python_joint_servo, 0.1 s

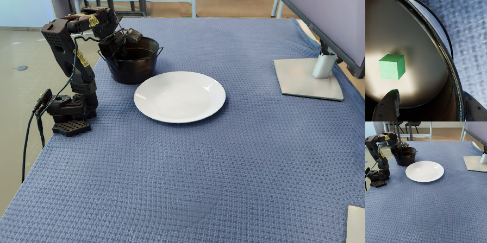R joints -70 -18 26 70 2, 67 182 70, 8 17 -98, -34 -92 -19, 40. Camera 263 -571 461, -2 78 -63, 100 1 -2
arm.servo_j([-1.218, -0.322, 0.456, 1.223, 0.036])
arm.gripper.move(0.040)

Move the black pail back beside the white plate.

arm.servo_j([-1.214, -0.331, 0.445, 1.241, 0.040])
arm.gripper.move(0.042)
